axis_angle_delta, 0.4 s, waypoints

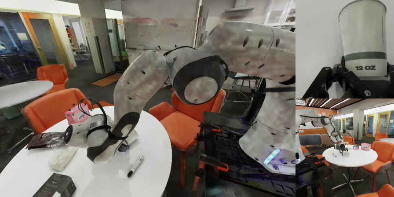R 624 49 11, -22 -62 -76, -93 36 -2, 67. Camera 294 451 587, 33 -81 -48, -93 -36 -4

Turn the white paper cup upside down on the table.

position: -1.5 -2.0 2.3; rotation: 0.23 0.97 -0.01 0.7; gripper: 6.8
